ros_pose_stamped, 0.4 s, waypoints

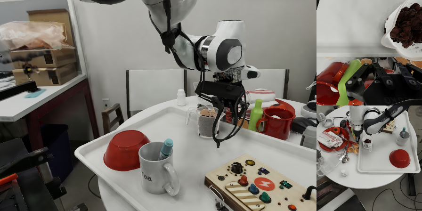R 777 5 26, 8 0 -100, -7 100 -1, 31. Camera 159 -364 396, 58 72 -39, 76 -65 -6
pose: {position: {x: 0.7773, y: 0.0054, z: 0.0264}, orientation: {x: -0.036, y: 0.999, z: -0.002, w: 0.038}}
gripper: {position: 0.0308}

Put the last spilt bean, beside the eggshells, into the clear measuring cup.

pose: {position: {x: 0.7766, y: 0.0059, z: 0.0145}, orientation: {x: -0.038, y: 0.998, z: 0.000, w: 0.041}}
